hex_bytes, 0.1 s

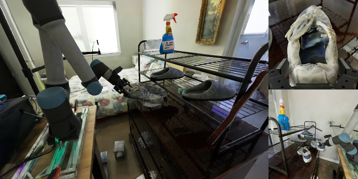R -47 315 639, 74 62 -24, -32 2 -95, 75. Camera 439, -3 43 90, 100 6 0

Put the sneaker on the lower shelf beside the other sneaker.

84A77094A85D81C7B894A
